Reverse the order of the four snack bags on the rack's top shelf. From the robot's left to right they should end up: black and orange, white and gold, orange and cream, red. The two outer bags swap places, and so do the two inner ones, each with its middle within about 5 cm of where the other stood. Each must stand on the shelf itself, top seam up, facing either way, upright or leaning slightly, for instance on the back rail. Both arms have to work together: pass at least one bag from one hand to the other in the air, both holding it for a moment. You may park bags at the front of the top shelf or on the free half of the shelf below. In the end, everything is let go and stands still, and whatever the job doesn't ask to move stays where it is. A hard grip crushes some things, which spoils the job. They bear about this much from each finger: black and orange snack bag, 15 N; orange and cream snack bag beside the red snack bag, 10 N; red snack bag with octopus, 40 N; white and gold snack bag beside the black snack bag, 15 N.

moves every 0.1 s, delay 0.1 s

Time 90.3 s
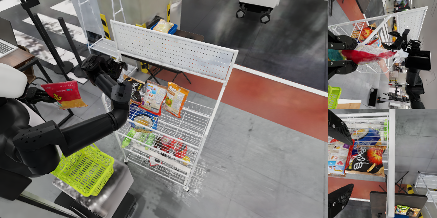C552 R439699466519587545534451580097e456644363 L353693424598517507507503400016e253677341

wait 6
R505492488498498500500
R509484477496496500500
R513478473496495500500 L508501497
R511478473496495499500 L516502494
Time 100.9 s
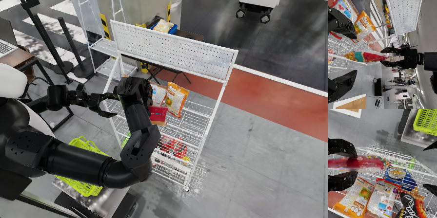C552 R485694394515597521517476596035e482625296 L439693405598518488485519403084e292694395

R523507489500506500490 L480488500500500500506
R528508488500507500490 L476483497500500500505
R536510484501509500490 L473479498501500500505
R524508489501506500490 L482486499
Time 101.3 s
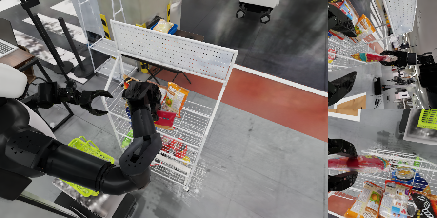C552 R494696390517597520525476594035e481626293 L431688404597519488484519403089e285692395

R525509492500506500490 L483485499501499500505
R530510494500507500490 L480481497500499500505
R537511492500509500490 L477476496
R525508494500506500490 L484484499
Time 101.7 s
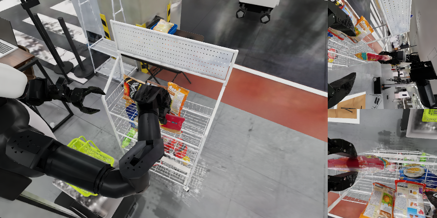C552 R508700386519596519535475590035e481627291 L423679402598518488484519403094e278690395

R524508501501506500490 L488489499
R529510507501506500490 L489490499e494499496
R536512507500508500490 L487487499e494499496
R525509504500506500490 L491491499
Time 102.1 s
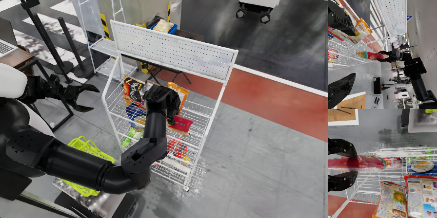C552 R519703388521596518543475587035e481627295 L418675401598519488485520403095e275688394

R522508509500504500490e502508517 L496496500
R525509517500504500490e503509525
R529511521500506500490
R519508513500504500490
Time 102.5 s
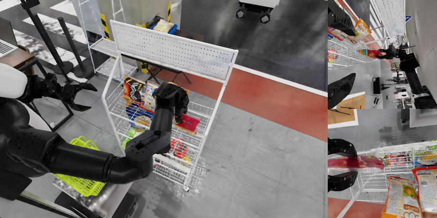C552 R527705393522596517548475584035e482629303 L417674401598518489485520403095e274688393

R519507514501503500490
R524509519501503500490
R526510521500503500490
R525513521
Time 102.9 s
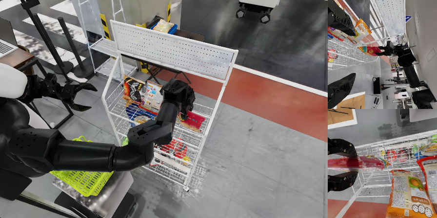C552 R537709401522596516551475582035e482631316 L417674401598518489485520403095e274688393

R525515522
R517512514
R509513506
R506516504
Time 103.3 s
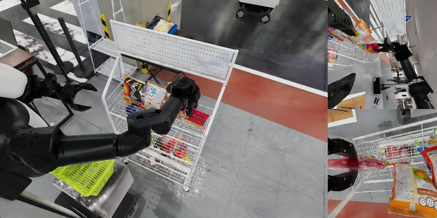C552 R543714407523596515552475581035e479634328 L417674401598518489485520403095e274688394

R502513503501500500514 Le499497505
R501505501 Le499497505
R502501501
R501500502500500500496
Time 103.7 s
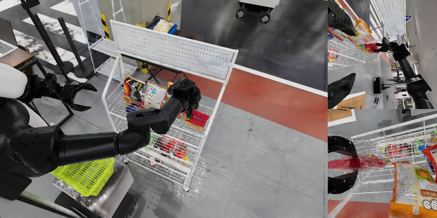C552 R544717408523596516552474581046e478635332 L417674401598519488485520403095e273688394

R507497510502500499504
R512493517504500497500
R515491521507501496509
R515491521508501495506
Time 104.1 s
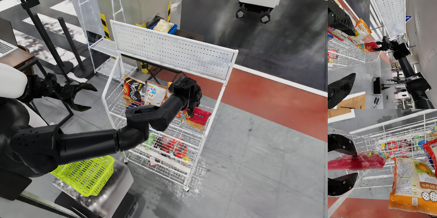C552 R547715413525595520551470580048e477636335 L417674401598518489485520403095e273688394

R516495521510500494516
R515500523511500493514
R514508520512500492529
R512513520512500492523
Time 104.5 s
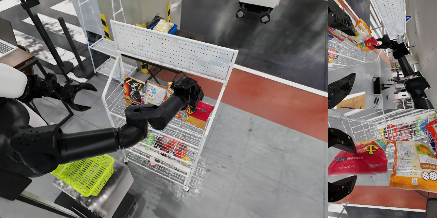C552 R554713424535586536547450573068e476638337 L417674401598518489485520403095e273687394

R507509512509500494529
R504501507507500495519
R496485497505500498512
R489475487501500500505
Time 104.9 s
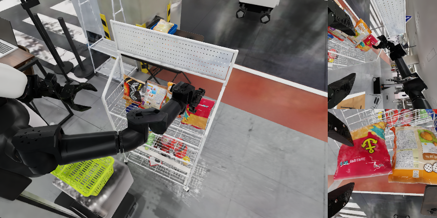C552 R556714427541580544544441567094e477640333 L417674401598518489485520403095e273687394

R489473488e510493467
R486472491e507494469 Le499497505
R484474487 Le499497505
R486473484
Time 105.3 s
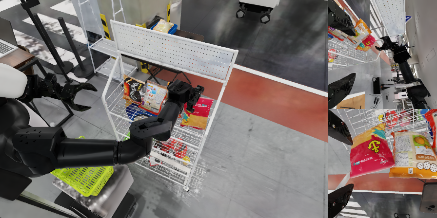C552 R552704421541580544544441567097e481636321 L417674401598518489485520403095e273687395

R486470486
R485470484
R486471485
R487472486
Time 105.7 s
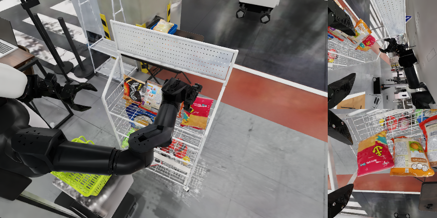C552 R546692414541580544544441567097e482632309 L417674401598518489485520403095e273687395

R488475488
R491478489
R493483492
R495488494
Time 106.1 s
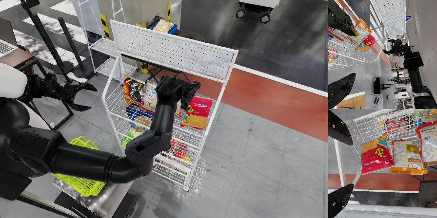C552 R542683409541580544544440567097e482629302 L417674401598519488485520403095e273687395

R495490495
R496491495
R497492496
R498493496
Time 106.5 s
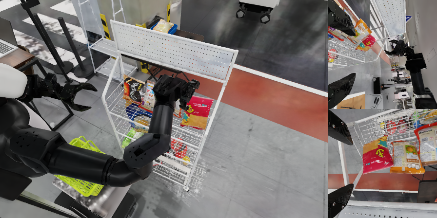C552 R540680408541580544544440567097e482628299 L417674401598518489485520403095e273687395

R497494496
R498494496
R498494497
R498495497 Le499497505
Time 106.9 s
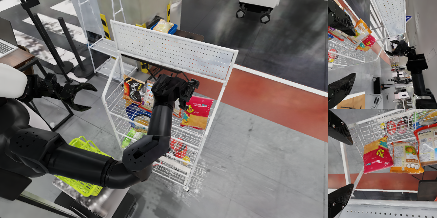C552 R539678406541580544544440567097e482628298 L417674401598518489485520403095e273686395

R499497499 Le499497505
hold
hold
hold
